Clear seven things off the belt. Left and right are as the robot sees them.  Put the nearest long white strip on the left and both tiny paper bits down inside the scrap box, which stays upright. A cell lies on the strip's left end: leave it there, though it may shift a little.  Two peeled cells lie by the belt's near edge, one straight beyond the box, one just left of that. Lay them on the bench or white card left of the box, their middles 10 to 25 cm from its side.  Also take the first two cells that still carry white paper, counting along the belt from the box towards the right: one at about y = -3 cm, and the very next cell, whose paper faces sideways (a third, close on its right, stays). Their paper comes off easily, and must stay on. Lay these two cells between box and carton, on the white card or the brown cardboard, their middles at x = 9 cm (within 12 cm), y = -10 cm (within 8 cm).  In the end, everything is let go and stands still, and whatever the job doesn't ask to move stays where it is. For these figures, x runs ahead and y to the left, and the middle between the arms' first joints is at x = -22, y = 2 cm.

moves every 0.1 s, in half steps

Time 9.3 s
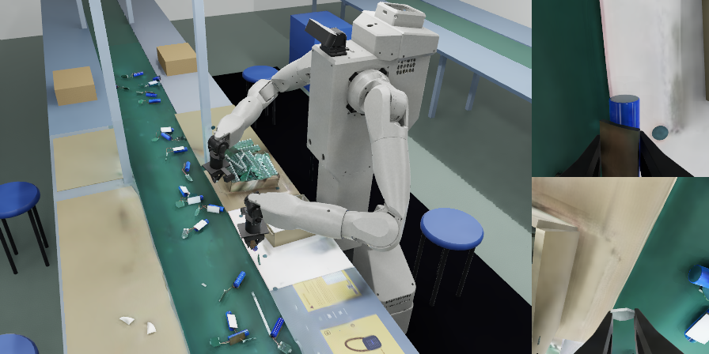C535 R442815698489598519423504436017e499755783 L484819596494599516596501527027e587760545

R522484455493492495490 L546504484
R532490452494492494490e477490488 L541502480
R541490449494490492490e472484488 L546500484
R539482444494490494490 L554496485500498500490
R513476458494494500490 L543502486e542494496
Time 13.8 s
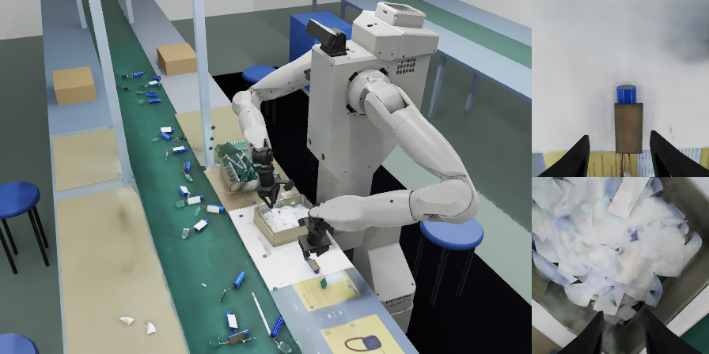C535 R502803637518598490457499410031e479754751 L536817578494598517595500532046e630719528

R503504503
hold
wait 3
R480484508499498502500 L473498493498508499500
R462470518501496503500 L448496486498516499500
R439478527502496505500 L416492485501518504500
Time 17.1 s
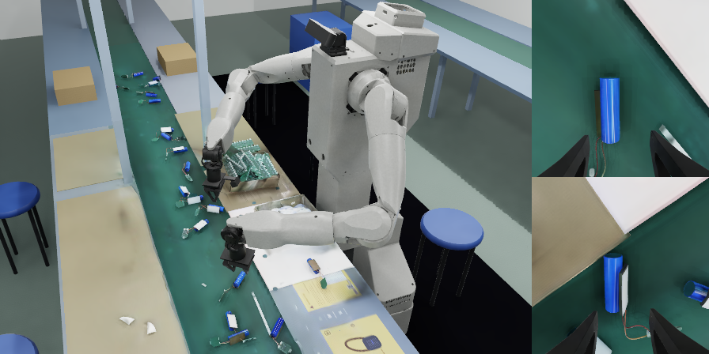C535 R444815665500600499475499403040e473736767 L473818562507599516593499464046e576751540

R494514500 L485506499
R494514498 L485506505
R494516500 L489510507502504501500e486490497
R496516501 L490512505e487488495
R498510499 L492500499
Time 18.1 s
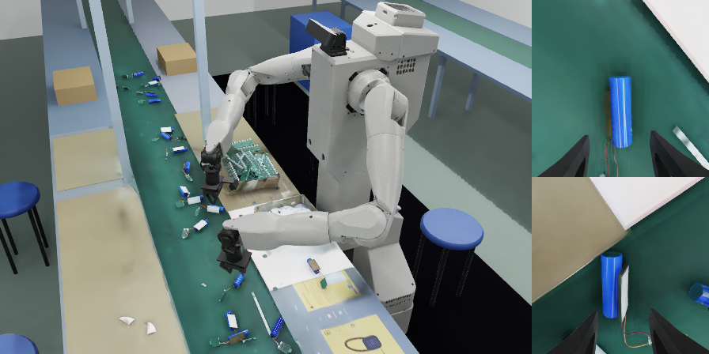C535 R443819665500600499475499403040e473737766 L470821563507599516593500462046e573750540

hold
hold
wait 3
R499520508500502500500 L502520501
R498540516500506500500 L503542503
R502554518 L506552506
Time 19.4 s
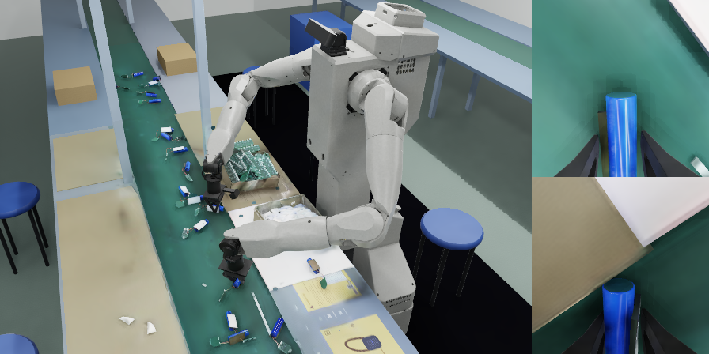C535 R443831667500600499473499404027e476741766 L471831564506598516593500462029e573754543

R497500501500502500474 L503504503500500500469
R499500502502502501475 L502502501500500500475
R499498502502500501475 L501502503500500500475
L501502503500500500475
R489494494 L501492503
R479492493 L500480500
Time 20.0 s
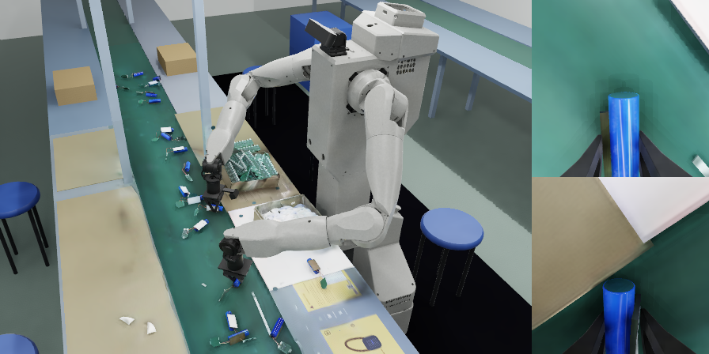C535 R442832668500600500473500404026e475741765 L471831564506598516593500462026e573754542

R477466492 L500462500
R483444494 L501448496
R486432493e498486512 L496442494
R487436495e499488515 L494444494
R496468501 L497468497
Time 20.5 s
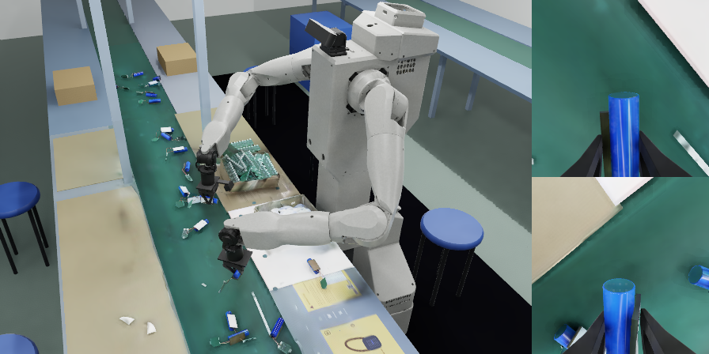C535 R437819665499600499472499404026e474738765 L471820564506599516593500462026e574751540

R502494505 L501490498e499486491
R505504504 Le498490493
R503502503 L501498496
L499496497
L499496497
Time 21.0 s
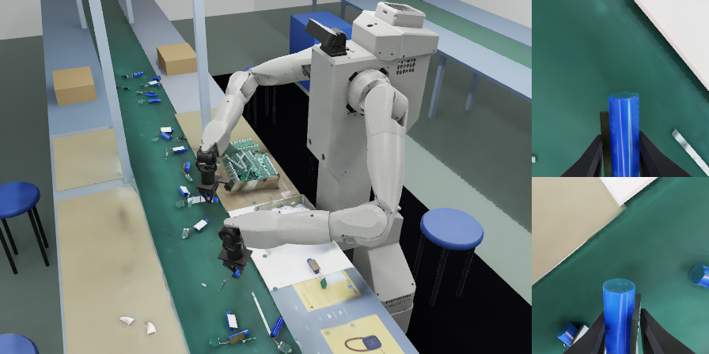C535 R438819666499600499473499404026e474738766 L471820564506599516593500462026e574749539

hold
hold
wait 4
R521500505500496500490 L526500505500490500490
R543498511500492500490 L550500507500478500490
R562500516500490500490 L574502507501474498490
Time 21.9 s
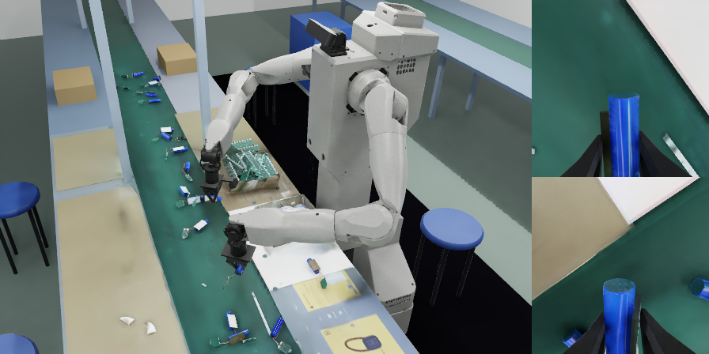C535 R443818667499600499477499403026e475738768 L475817566503599517596502472026e579748537

R567504519500488500490 L587510505499472496490
R560502517500490500490 L578510506499474497490
R560500517500490500490 L575506510501476498490
R564500516500488500490 L575504510501474498490
R560500515500488500490 L572502506499474497490
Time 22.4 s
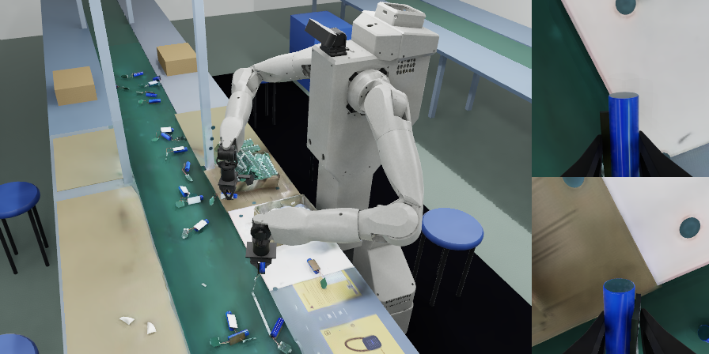C535 R460818671500600499487499401026e478737775 L493818568500599517600501496026e596742532

R562506517500490500490e523512525 L575504505498474499490
R564508516500490500490e527516526 L580508509501474498490
R566510517501490498490 L580508509501476496490
R556518516500492500490 L576514506499476497490
R548526513500492500490 L575518510498474499490
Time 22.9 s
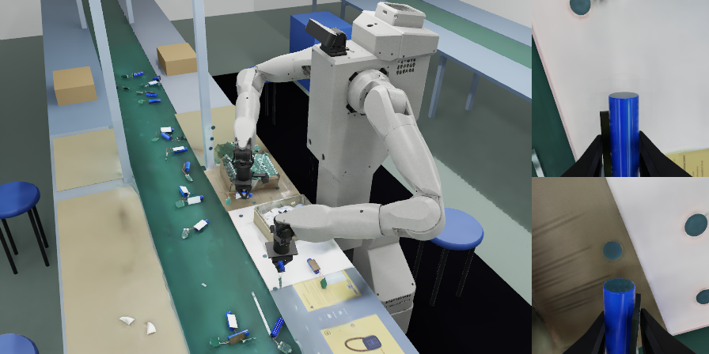C535 R474821675500600500496500400026e483740780 L509819570495598516598502520026e610735529

R541526510500494500490 L574522511499476497490
R530528506 L567538509499482496490
R522534504498496499490 L553550506501486496490
R510528501e516522502 L532542505501492498490
R506520502e515522501 L518530504
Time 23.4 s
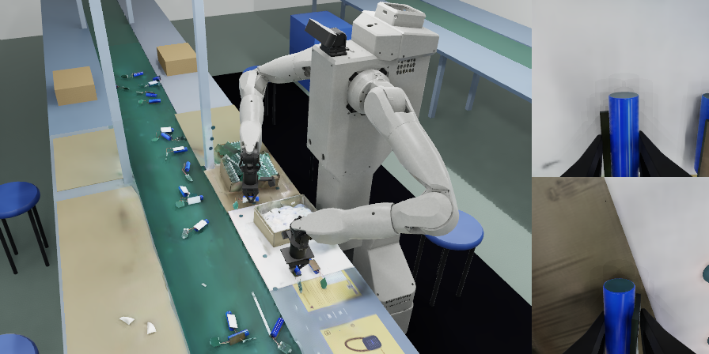C535 R480827676500600498499498400026e486743781 L522827572495599516595500532026e618731529

R504514501502502501522 L506516502501498498522
R504508501502500501522 L497506501500500500522
R498500495500500500519 L497502501500500500520
R495500496
R494500498
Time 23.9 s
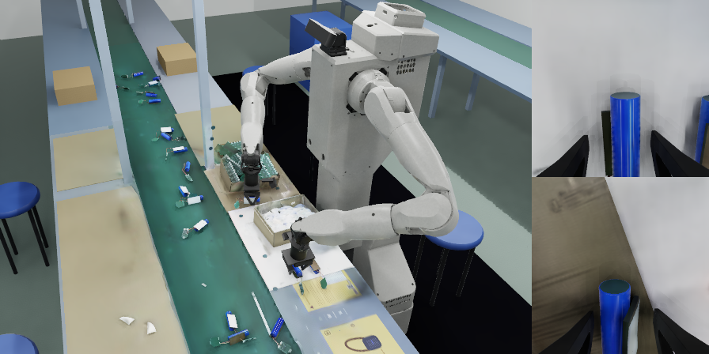C535 R482829677501600500499500400046e487744782 L522828572495599516594499533047e618731529

R495500496
R497500497
R496478499 L500482500
R498456499 L500460500
R499438497 L499440497
R497432501 L498432493
R499460502 L501458492
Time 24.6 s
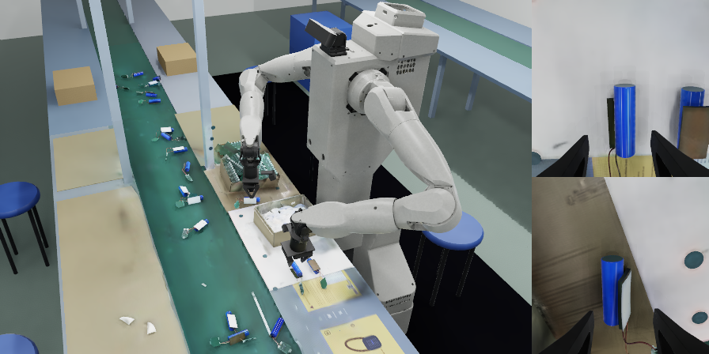C535 R481817676500600499500499400046e486741782 L521818572495599516594500533047e619726527

R499486502 L501486496
hold
R503504503
R503502503 L504502501
R503502503
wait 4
R495500496498510499500 L488500498500498500500
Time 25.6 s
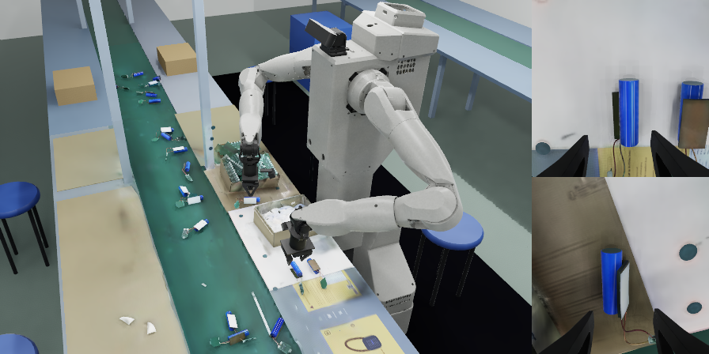C535 R480816676500600499498499400046e485740783 L521816572494599515594500533047e618726527

R488500492494518498500 L473500497500496500500
R481500489491528497500 L451498495498492499500
R473498486491534497500 L432494495497490501500
R472500488491536497500 L419494495497488503500
R475502487491536495500 L417494494496486501500
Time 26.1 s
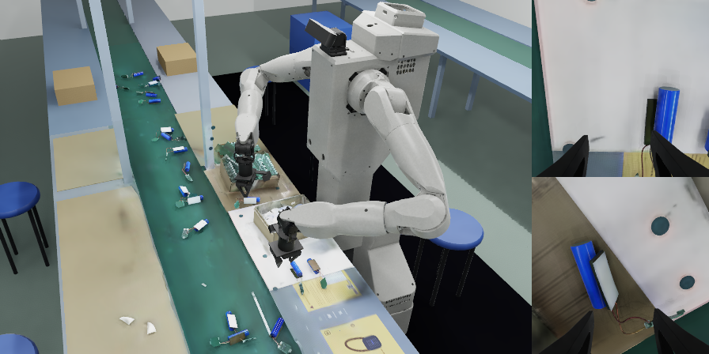C535 R476815672502600491472492404046e487741783 L510817570496599513591498541047e611734529

R477502488491536495500 L417496494496486499495
R474500489491536495500 L415492495497488501495
R475500487491536497500 L413490495497488503495
R475502487491536497500 L415492493497486501500
R475502487489536494500 L415494493498486499500e433544527
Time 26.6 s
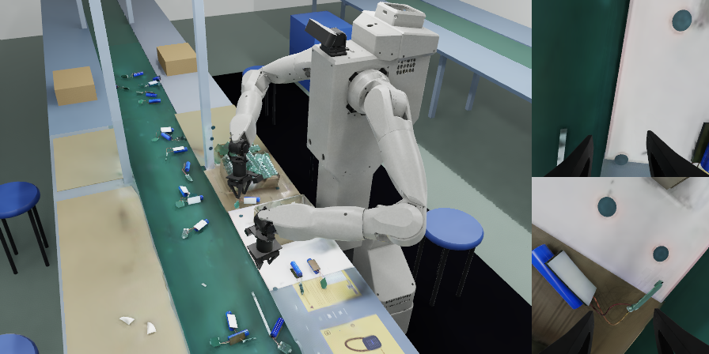C535 R470815669503598481442486420046e489744784 L492817567497599509585498552040e596745533

R476502485489536494500e521524501 L415494493496488501500e432542529
R475502487491536495500e522528499 L414494497497488501500
R482504485491536495500 L418492497498488499500
R486506485492536493500 L416490492496486501495
R482504485489536494500 L414488491496486501495
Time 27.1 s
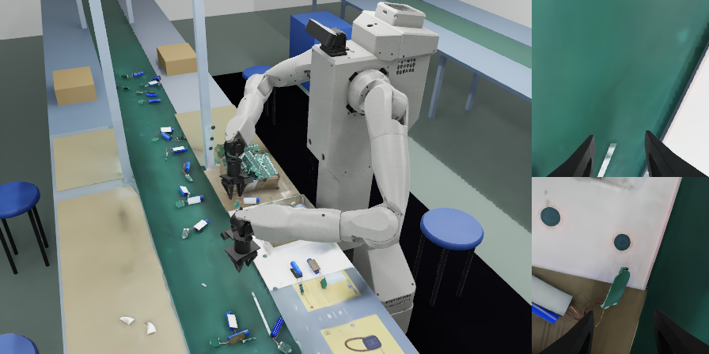C535 R463814665500596473418484445046e494749784 L473817565498600506579498562037e580752540

R474502482489536496500 L415490493497488501495
R477502486491536495500 L417490496497488501500e426520535
R482504485491536495500 L419492495496486499500e425518539
R483504481489534494500 L418492499498486499500
R483504483489534494500 L418496499496488499500
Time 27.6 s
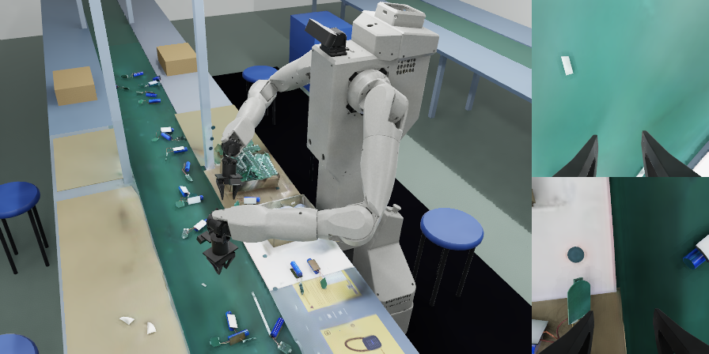C535 R456813662493593465404484476046e499756782 L455817563500600503571498571033e563755547

R480506484491536495500e539550480 L415496495496488499500
R483504483491536495500e543554475 L421504495496488501500
R486508480490536492500 L430512499497488501500
R490512481482530491500 L458526506500492500495
R498512489496522494500 L485522507501498498495
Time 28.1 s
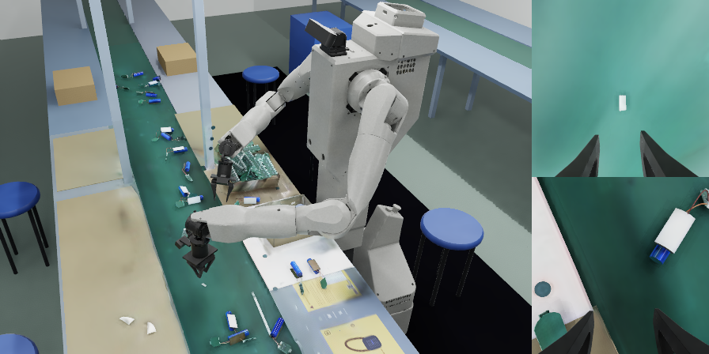C535 R449813658485589458401486506046e509769776 L440819561500600499564501577029e548756557

R500512489500524494500e684660334 L494526504
R491504484499534491500e712676278 L495516496
R468496476492552493500e736680227 L497508497
R479518480489564483496e750666194 L498498506e500514513
R477534492488576479500e760644165 L496496505e501514515
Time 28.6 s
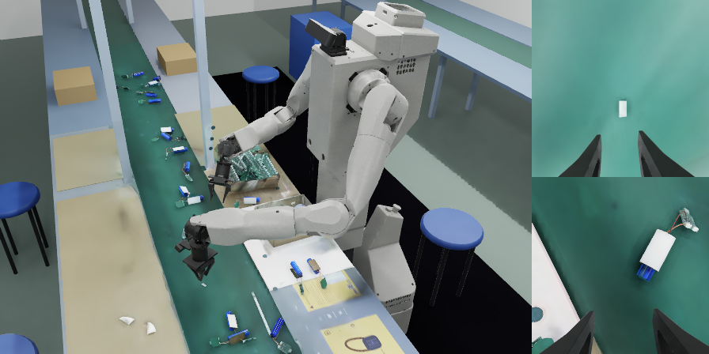C535 R447809652480587455402484512044e521781762 L440822560500600499563500577028e547758559

R466544501488586474500e761618138 L496502505
R459548507486594474500e754592121 L502504507
R468556514487590472500e740570133
R474568519488586468500e724550148 L499496496
R481578523490582469500e708534168
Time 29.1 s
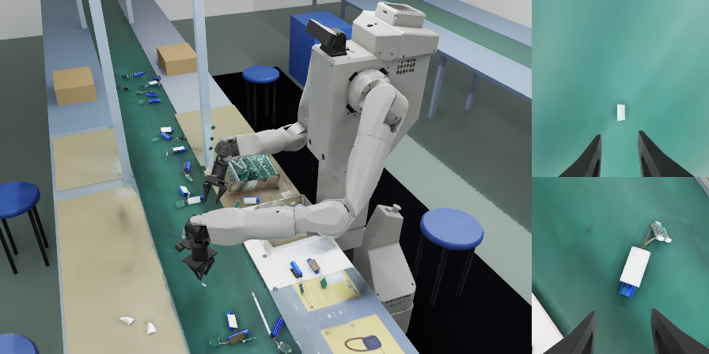C535 R440806648472584454405484528043e535791740 L440823561501600500564500577028e547759560

R491588525490576467500e692518190
R501588528492566468500e664512240 Le500510511
R507590524494560468500e645500263 Le500512513
R514584522495552471500e620496311 L499502504e501508509
R516580514497544473500e601490334 L501504503
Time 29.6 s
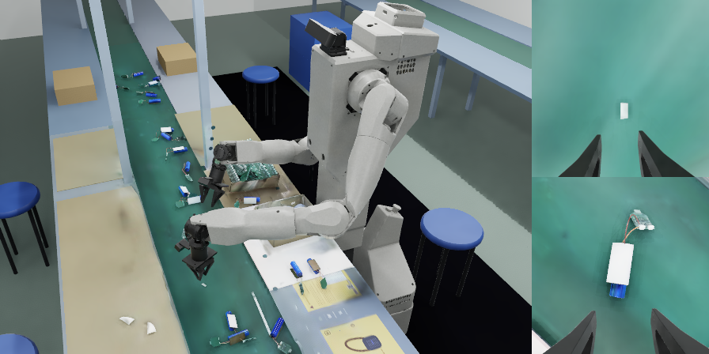C535 R437811650468584457413491548043e548795719 L440822561500600499564500577028e547760561

R520568509497534478500e575492384 Le501504504
R517556500496526482500e557488405
R513536494496514488500e534490440
R508514488497504497500
hold
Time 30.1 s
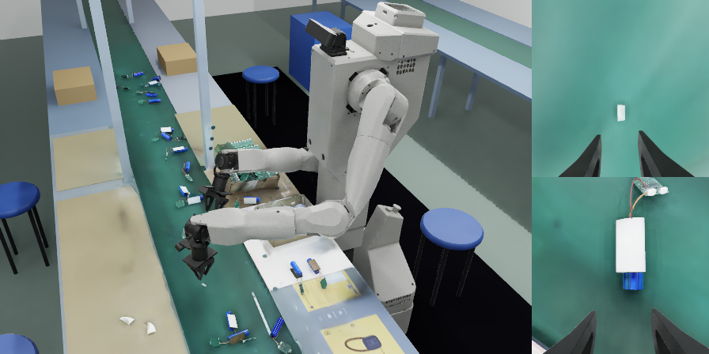C535 R440821650471587460419501559043e558793703 L440823561500600500564500577028e548761561

R495498502
R495496502
R496496505
R497498503
hold
hold
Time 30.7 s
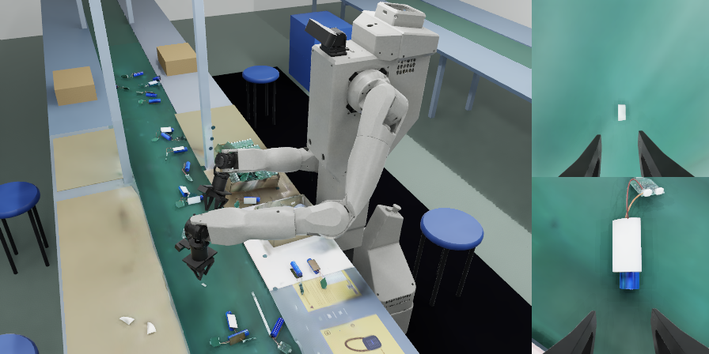C535 R440821650471587460420500559043e557793703 L440822561500600500564500577028e548761562

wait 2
R496504499503496499500 L502520501
R492510497503492497500 L506540500
R482516496506488496500 L508546503
R481524493508486496500e463498497 L509542505
R481530489505488498500e476494483 L502526505
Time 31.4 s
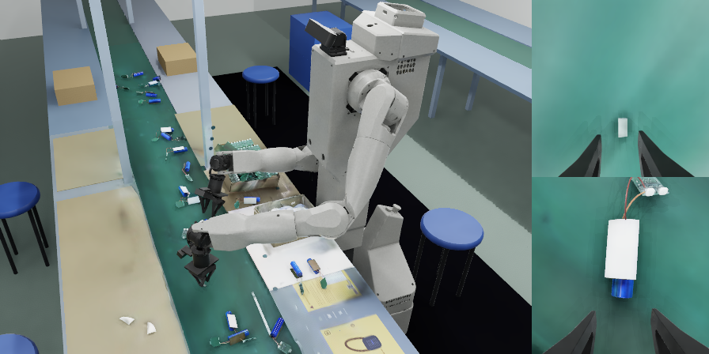C535 R436824650475589461415499553043e552793705 L441831561501600499564500577028e548764565

R488532481503494499500 L501514504e498518523
R495528479 L497510501e500516523
R499522485 L499512504
R500518489 L503516510
R499512491 L502514505
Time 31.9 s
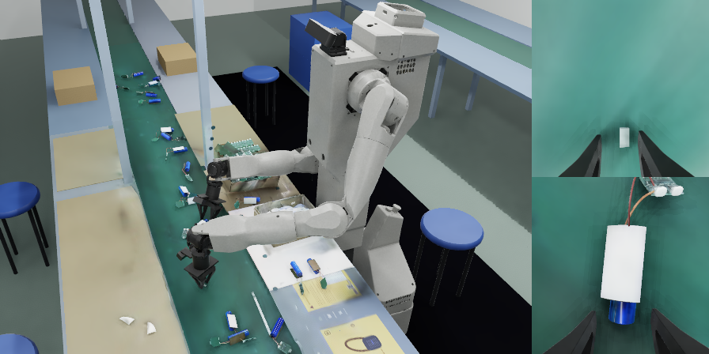C535 R435830647477589462414499551043e550792701 L440832560500600499564500577028e548766568

R500506494498500499495 L502514501
R499502496498500499495 L502512501e500512519
R501502496499500497495 L500510500500498500495e500512519
R503502497501500498495 L503514510501498498495
R501502498500500500495 L504510508500500500495
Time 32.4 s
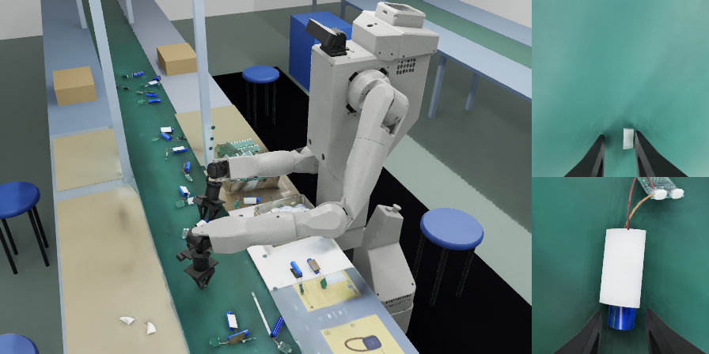C535 R434830647477589461414500551033e550792701 L440833560500600500563500577023e547767570

R501502498500500500495 L502510507498500499495
R503502499501500498495 L502510507498500499495
R503502499501500498495 L502510505498502499495
R500500500500500500495 L502510505500502500495
R500500500500500500495 L501510503500500500495
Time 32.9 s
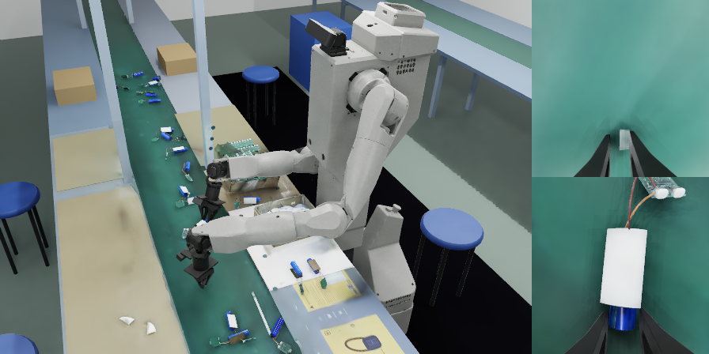C535 R435831646477589461414500551024e550792701 L440833560500600500563500577014e547767570

R500500500500500500495 L505508504498500499495
R499500502500500500495 L505506504498500499495
R500500500500500500495 L505506504500500500495
R500500500500500500495 L506506502500500500495
R500498500500500500495 L506506502501500498495
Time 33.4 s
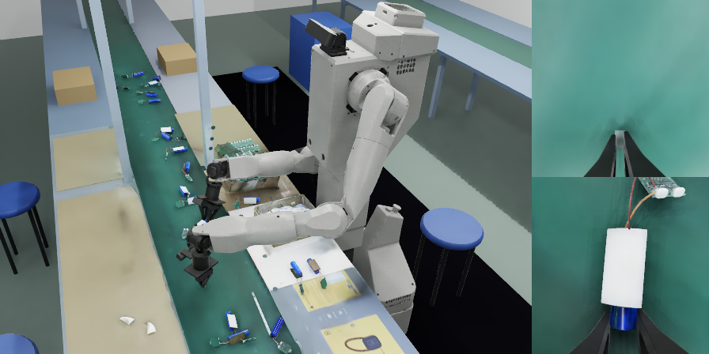C535 R435831646477589461414500551021e550792701 L440833560499600499563501577006e548768570

R500500500500500500508 L506506502501500498495
L506506502501500498495
R500478500 L504484501501500498508
R500458500 L504460501
R498436499 L502432501
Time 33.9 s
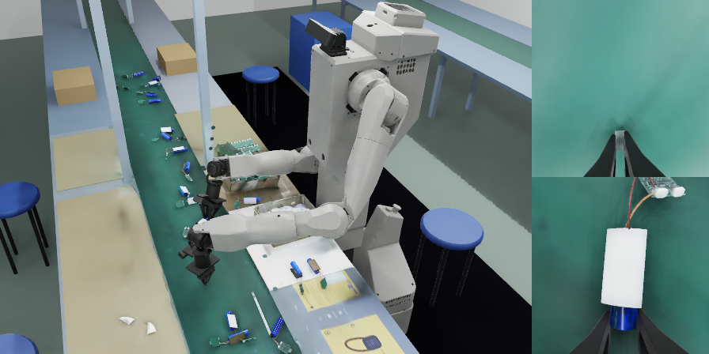C535 R436827646479590461414502551021e549792701 L442831564503600501564497577006e548767569

R490422503 L492408487
R490448503 L488430479496500505500
R492478504e498498495 L485458478495500507500
R497498503e505498491 L491484488
R503502497 L501496498
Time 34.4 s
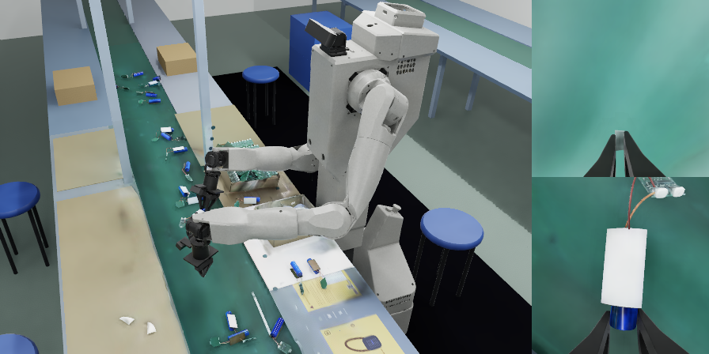C535 R434817647476589461414499552021e547792702 L441821561500600500564500577006e549764564

R505502498 L500496500
R503502499 L497492497
L495490496
L496492499
L498496499
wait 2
R513480507500490500490 L508496507500504500490
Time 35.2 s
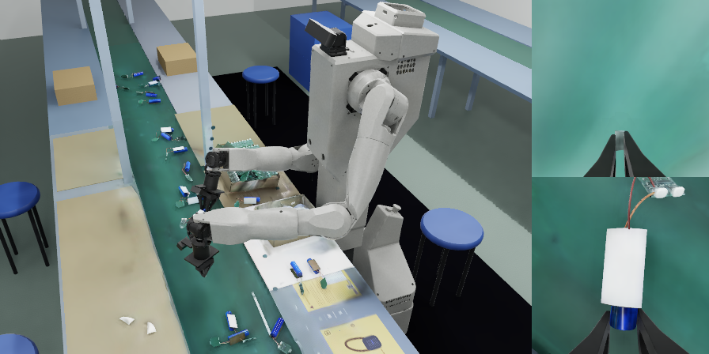C535 R435817646478589460413501550021e546792704 L441821562500600500565500576006e550764564

R523462512500480500490 L517492517502508501494
R525450530501470503490 L531490526502514501495
R525452545502466505490e483508562 L543494530503518499495
R524464551502464505490e484506564 L553500536503522499495
R526470545501464503490 L552496539504522499495
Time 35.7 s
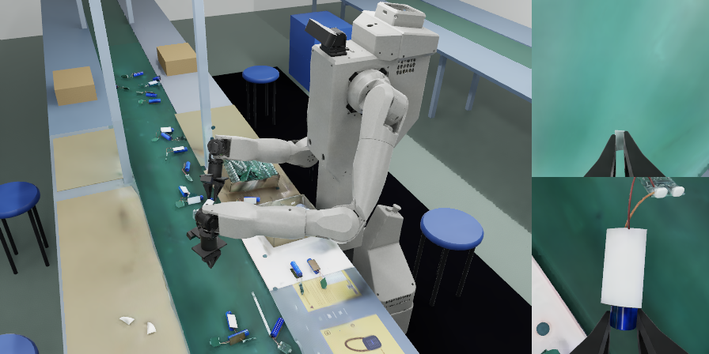C535 R443807652490589455403501523020e543794716 L448817569499600502574500567006e557765561

R533482544502462501490 L553492542504522499495
R527486550503464503490 L551490541504524501495
R525488549503464503490 L551490541504524501495
R528492546502462501490e464488608 L554492540504522499495
R526494547501462503490e459482621 L554492540504522499495e537486468
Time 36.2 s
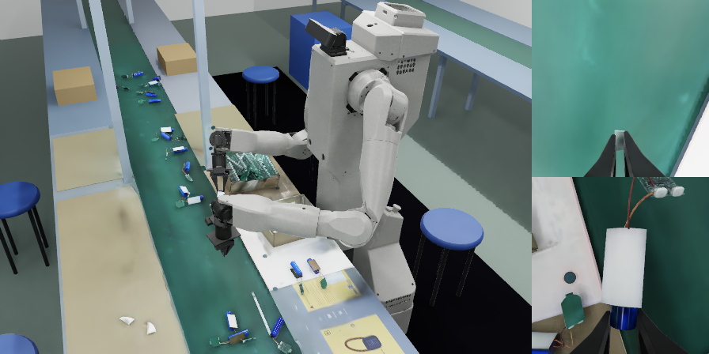C535 R451804660505588453400501490020e539793732 L460814581498600506586498551006e567766556

R529496555503458503490e457476627 L553492542504524499495e535482468
R531494562503454503490e459470621 L551488535502524501495
R533494558503454503490e459466615 L544484532503522503495
R535496551503456503490e461462605 L548486538504522501495
R533494544503458503490e463460593 L551490541504522499495e525480471
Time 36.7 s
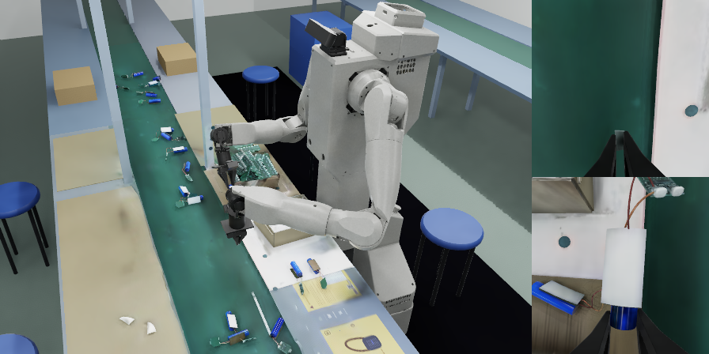C535 R461804670522588458411501455020e531787756 L472810592499599510595498532006e574763551

R533492539503460503490 L553492542504524499495e524474468
R530492534503462503490 L551488535502524501495
R537492522501462503490e464458566 L540478531503522503495
R542492519502462501490e460454566 L544482539503522503495
R533490526503462503490 L549488543504522501495e515478476
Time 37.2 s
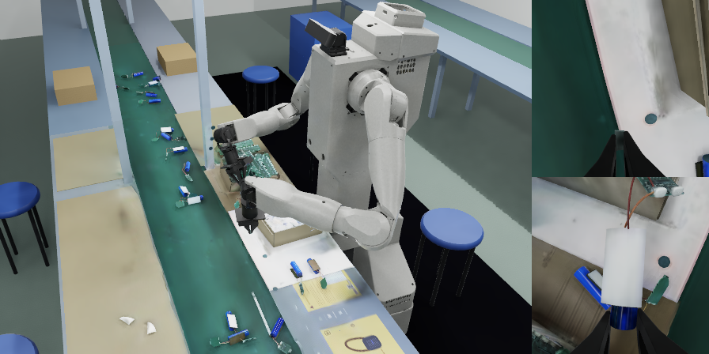C535 R472803675535588469432501427020e523778771 L483806603500599514599498513006e579760546

R531488521501462504490 L552492544504524499495e514472473
R541490510499462502490e462458542 L551490537503524499495
R549492507499462502490e458454540 L537478532502522505495
R540492512501462504490 L542482538505522504495
R534492512501464504490 L549492543504522501495e509480482
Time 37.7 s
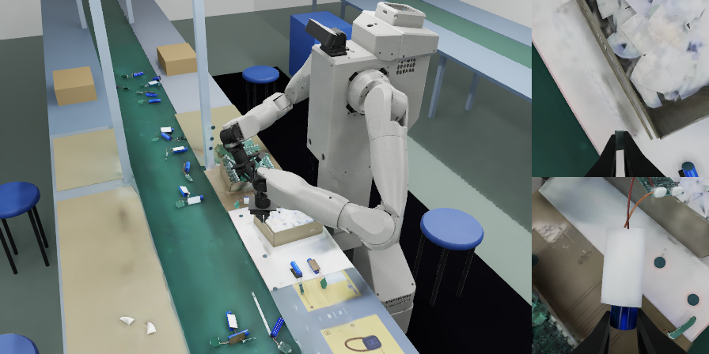C535 R484802678542589482461500408020e516770779 L495803614502599517600499492006e582756542

R545504505499462502490e464466519 L552508544504522499495e506480483
R552514503500462500490e464466519 L551510541504524499495
R540526512501464503490 L530514530502518505495
R533538514501466504490 L531532528501514503495
R529532508499478502490e479478512 L527532520503510499495
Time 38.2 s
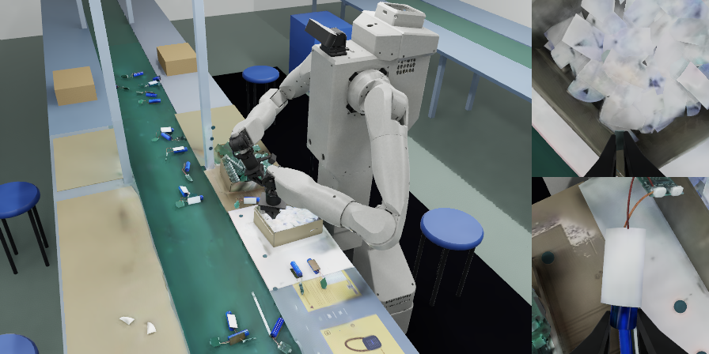C535 R496809679545589496493499400020e511766782 L505808623504598519597500476006e584755541

R528542506501486498490e476474515 L521528514503506497495e501498498
R511552512501490503490 L508526507e497494497
R493556514500490506490 L502524501
R512562508500492500490e485486505 L501524498499502502495
R522562510501494496490e481482506 L504526501
